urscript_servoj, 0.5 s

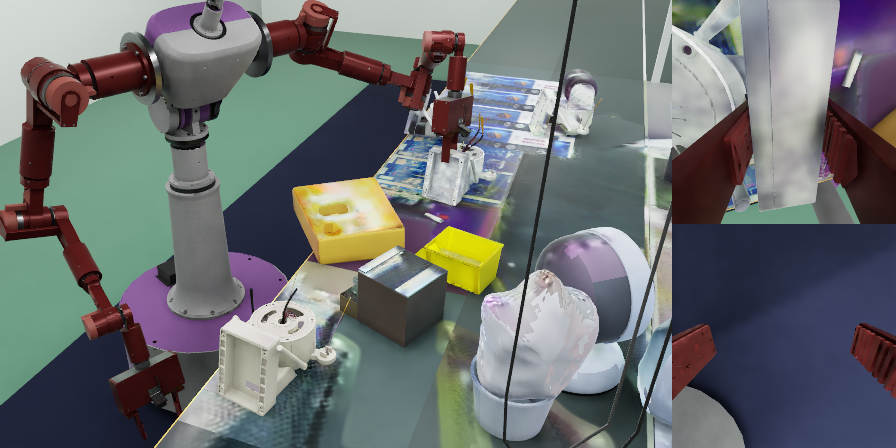R joints 118 -76 -87 -76 17 52 -7, 441 -410 -382, 32 -1 -95, -1 -100 1, 92. L joints -7 42 -45 -100 -77 105 -56, 594 449 126, 11 -15 -98, 23 -96 17, 33. Base. Camera 1587 -881 849, -64 59 -50, 68 74 0
servoj([2.0570, -1.3240, -1.5207, -1.3324, 0.2999, 0.9147, -0.1214]) # right
rq_move(0) # right
servoj([-0.1177, 0.7373, -0.7838, -1.7400, -1.3416, 1.8316, -0.9758]) # left
rq_move(163) # left
set_base([0.000, 0.000, 0.0000])

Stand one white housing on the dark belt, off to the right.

servoj([-0.1810, 0.7478, -0.7969, -1.7315, -1.3783, 1.8882, -0.9839]) # left
rq_move(255) # left
